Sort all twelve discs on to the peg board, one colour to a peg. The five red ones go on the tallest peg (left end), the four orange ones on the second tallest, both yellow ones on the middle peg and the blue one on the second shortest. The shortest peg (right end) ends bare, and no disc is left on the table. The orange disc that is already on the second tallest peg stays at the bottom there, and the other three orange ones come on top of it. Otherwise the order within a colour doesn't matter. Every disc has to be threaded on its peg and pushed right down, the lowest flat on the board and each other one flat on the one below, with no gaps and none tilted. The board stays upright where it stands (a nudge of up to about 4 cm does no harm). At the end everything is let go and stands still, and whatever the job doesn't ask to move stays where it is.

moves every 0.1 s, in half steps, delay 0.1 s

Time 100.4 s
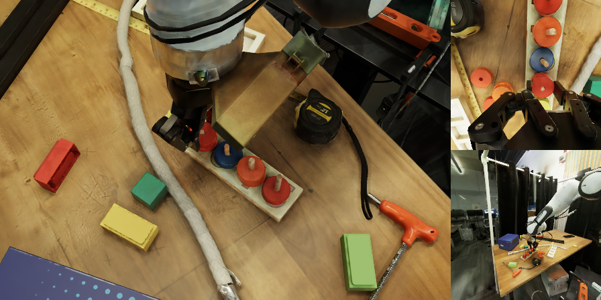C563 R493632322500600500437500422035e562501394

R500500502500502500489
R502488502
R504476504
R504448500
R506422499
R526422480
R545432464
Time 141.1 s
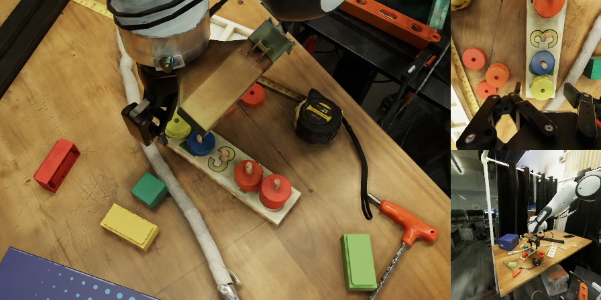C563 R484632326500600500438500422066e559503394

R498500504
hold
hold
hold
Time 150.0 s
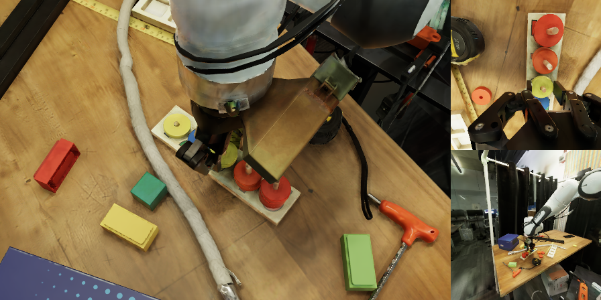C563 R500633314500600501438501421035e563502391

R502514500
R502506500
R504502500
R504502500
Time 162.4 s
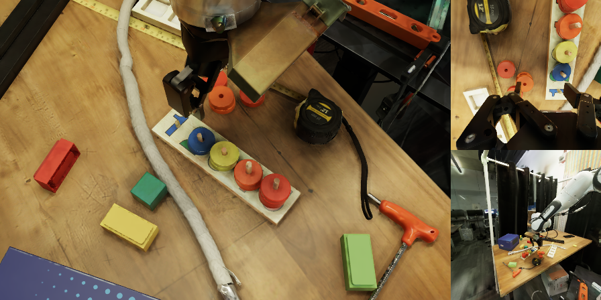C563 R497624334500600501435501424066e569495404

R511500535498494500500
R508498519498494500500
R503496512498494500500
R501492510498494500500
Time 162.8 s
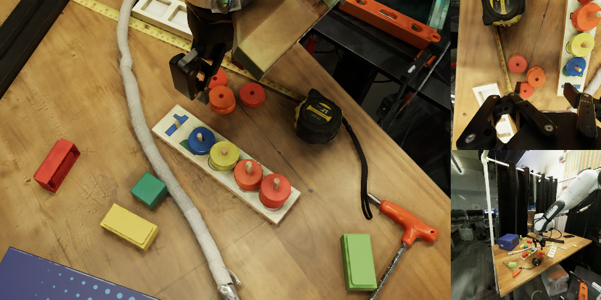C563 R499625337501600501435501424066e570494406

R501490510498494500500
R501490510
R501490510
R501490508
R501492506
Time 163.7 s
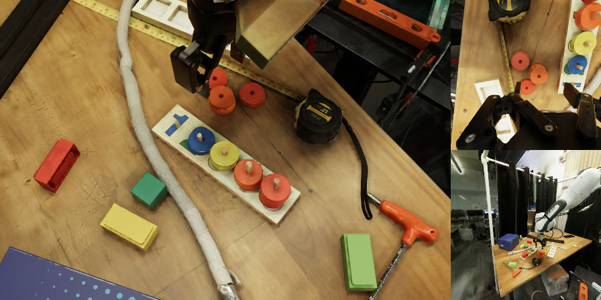C563 R499624339500600500437500422066e571494408

hold
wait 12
R500506496
R501510494
R501522494
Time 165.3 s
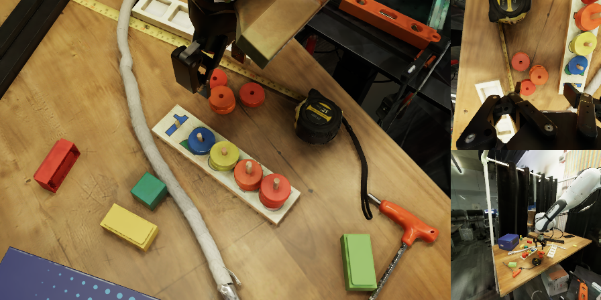C563 R499624339501600500437500422066e571494408

R499532494
R499544494
R501552494
R501550494
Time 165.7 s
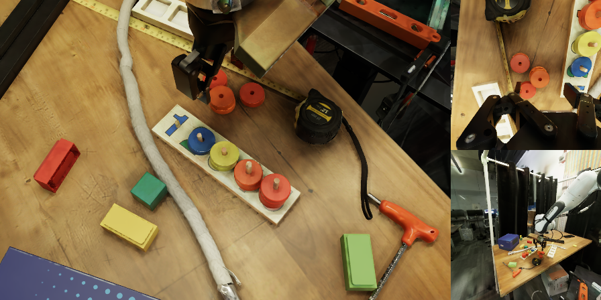C563 R499629339501600500437501423066e569495405

R502546496
R502530496
R504518496
R505508494
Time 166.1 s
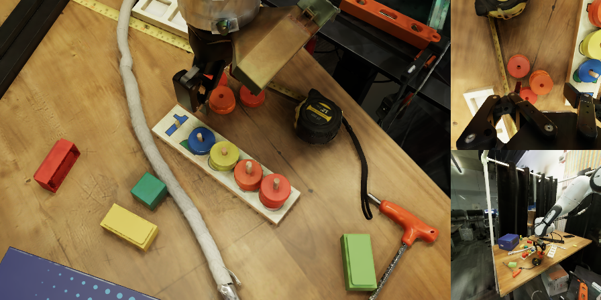C563 R498635339501600501437501423066e566496402

R505502494
R505500494
R505500494
R504500496
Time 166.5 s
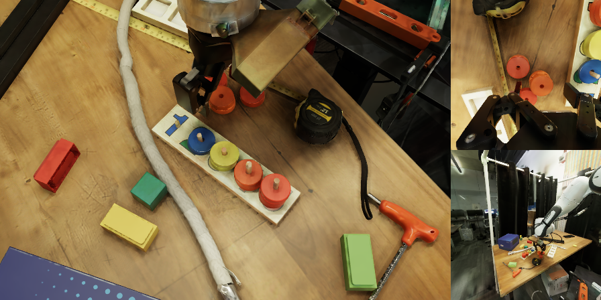C563 R498635338501600500437501422066e566497402

R504502498
R504500500
hold
hold
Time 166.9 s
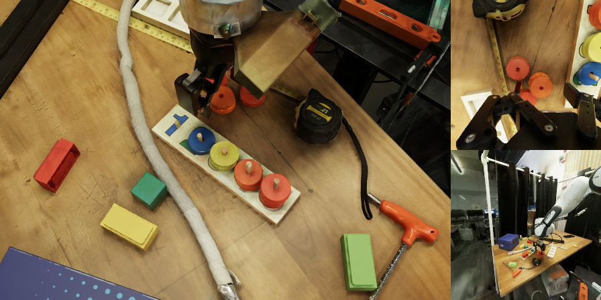C563 R499635338501600500437500422066e566497402

hold
hold
R500498500500500502460
R500498500500500502460
R502498500500500500461
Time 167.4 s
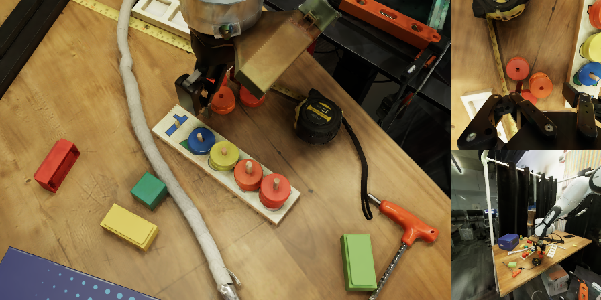C563 R499635338500600500437500422053e566497402

R502498502502500500471
R502498502502500500481
R502498502502500500489
R502498502502500500489
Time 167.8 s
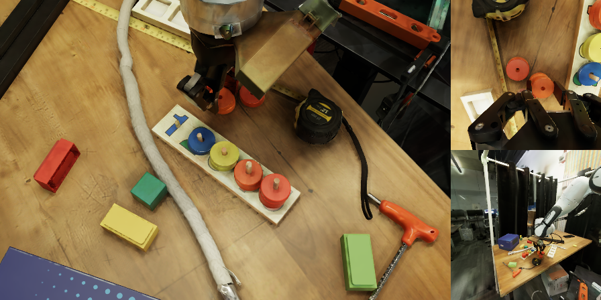C563 R499636338500600500437500422035e566497402

R502498502502500500489
R502486502
R500474502
R500444502
R502416502
R508412483
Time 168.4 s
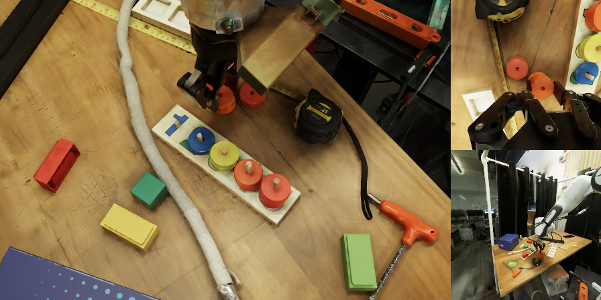C563 R499631338500600499438500422035e568495404

R511418463
R525446420
R534474385
R538494365
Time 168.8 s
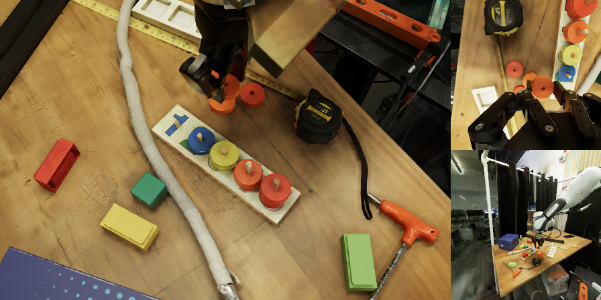C563 R503620329500600498438498421035e572494406

R535508356506504499490
R518522383506504499490
R504528412506504499490
R490534449506504499490
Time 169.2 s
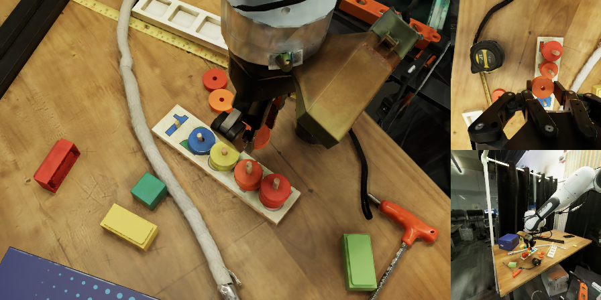C563 R510619311500600498439498421035e571496399

R484534475506506499490
R485526487506506499490
R487518491504504498490
R487512491
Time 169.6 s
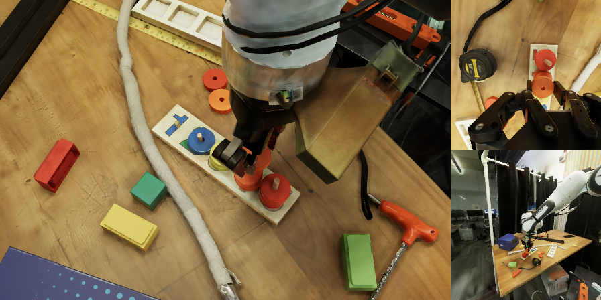C563 R510623309500600499438499421035e569498395

R487508493
R489508493
R489508493
R488508495
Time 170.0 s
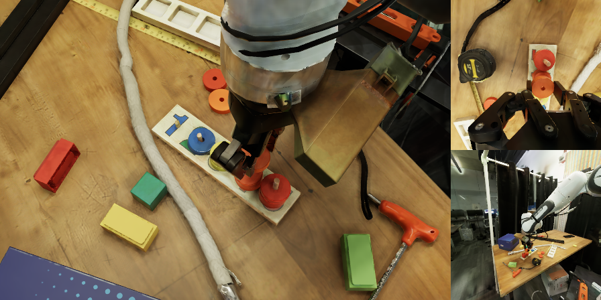C563 R509623308500600499438499422035e568499395

R490508497
R492504499
R496502502
hold
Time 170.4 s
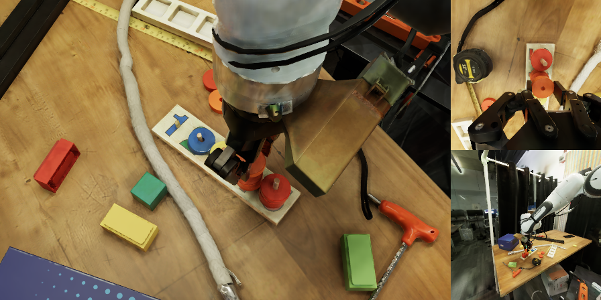C563 R508624307501600500437501422035e567500393

R502498502
R502496502
R502496502
R502496502
R504498502
R504498502
R504498502
R504498502
R504498502
R504498502
R504498502
R504498502
R504498502
R504500502
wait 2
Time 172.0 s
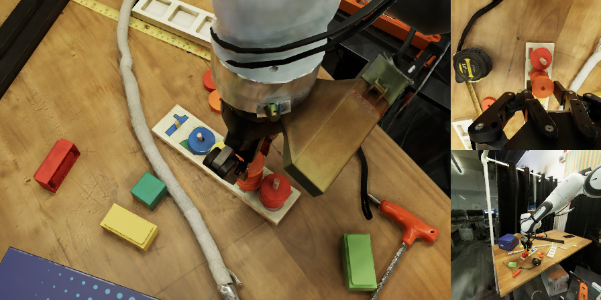C563 R508624308501600500437501422035e567500393

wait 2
R498502498
R498504498
R498506498
R498506498
R498506498
R498506498
R498506496
R498506496
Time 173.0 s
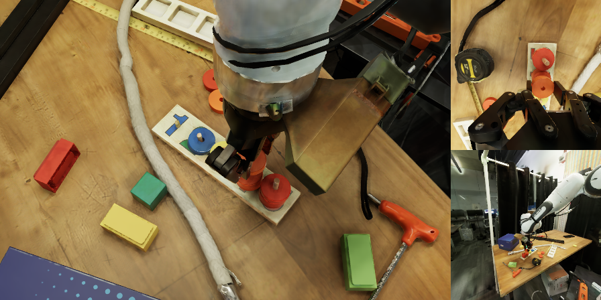C563 R508624308501600501437501422035e567500393

R496506496
R496506496
R496506496
R496506496
R496506496
R498506496
R498504498
hold
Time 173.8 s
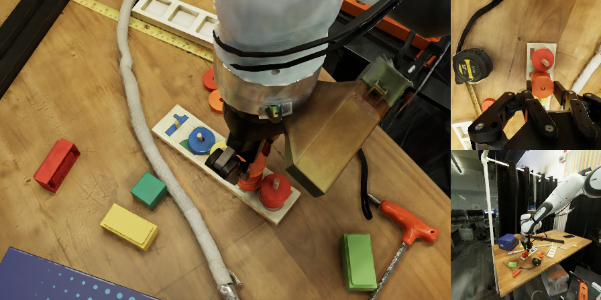C563 R508625308501600500437501422035e567500393

hold
R500502498
R500502500
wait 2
R500500498
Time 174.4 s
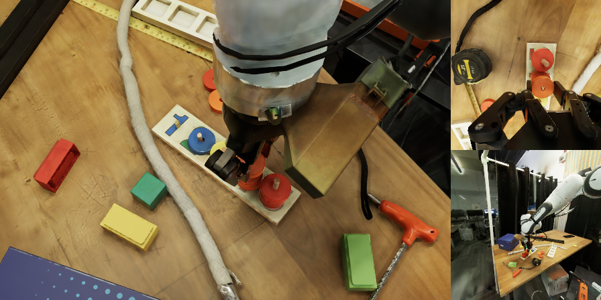C563 R508626308501600500437501422035e567500393

R500502498
hold
R500504498
R500504498
R500512500
R502522502
R502524502
R502526502
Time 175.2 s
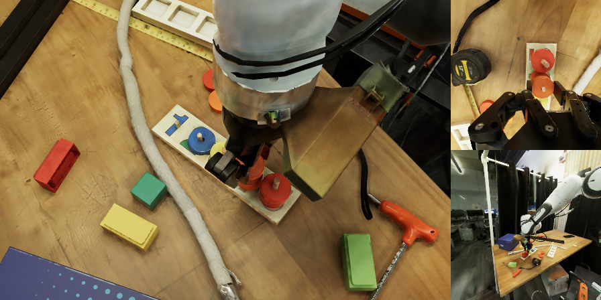C563 R508628308501600500437501422035e566501392

R502516502
R502508500
hold
hold
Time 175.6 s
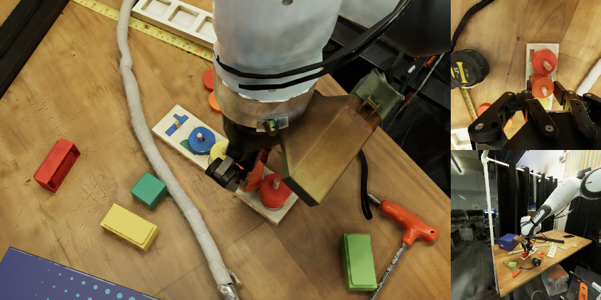C563 R508630308501600500437501422035e566501391

hold
R502500502500500500530
R502500502500500500530
R502488502500498500530
R502476504500498500521
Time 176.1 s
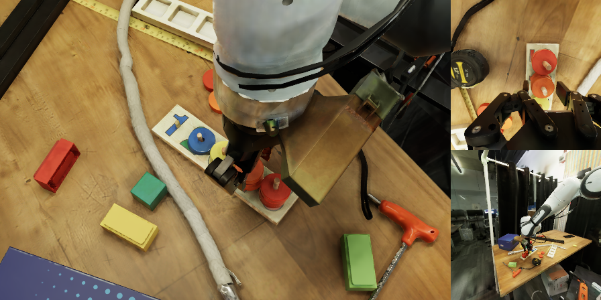C563 R508630308501600500437501422054e566501391

R503448514500484500512
R504418524500470500500
R506414545500446500500
R510422567502428498500
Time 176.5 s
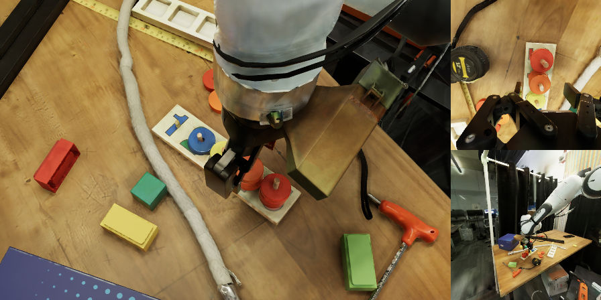C563 R507624307499600499445499416066e568499394

R513446583504414498500
R514468592504408498500
R516482594504404498500
R516488592504402498500
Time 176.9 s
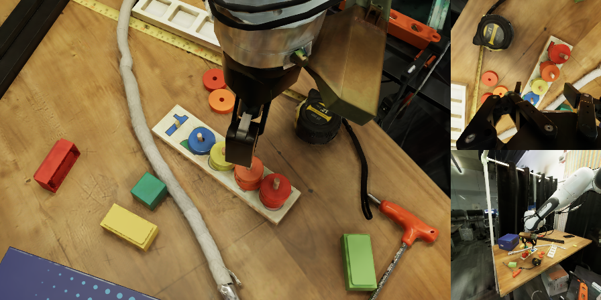C563 R508618317499600500485500401066e571495402

R514490588502400498500
R513488583500400500500
R513488581498402500500
R511486579498402500500
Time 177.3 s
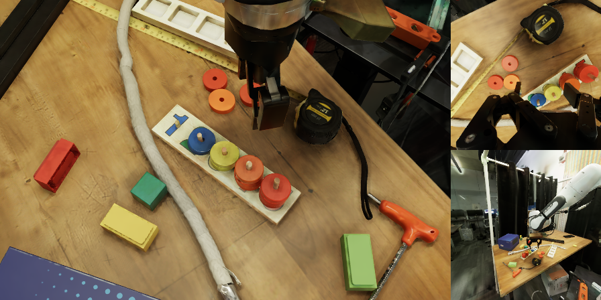C563 R509619328500600502532502405066e574493408

R511486577496406500500
R510486573496410500500
R509490563496426500500
R508492551496440500500
